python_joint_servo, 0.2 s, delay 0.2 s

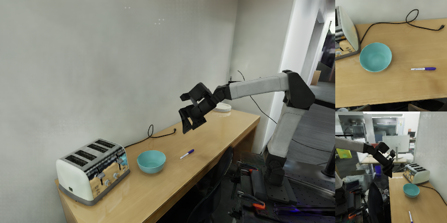R joints -2 84 67 -31 17 19, 375 -49 309, 63 -31 -71, -46 -89 -2, 66. Camera 224 675 673, 32 -88 -34, -94 -34 0
arm.servo_j([-0.036, 1.468, 1.178, -0.539, 0.295, 0.330])
arm.gripper.move(0.066)

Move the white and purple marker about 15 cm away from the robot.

arm.servo_j([-0.126, 1.849, 1.314, -0.539, 0.592, 0.835])
arm.gripper.move(0.060)
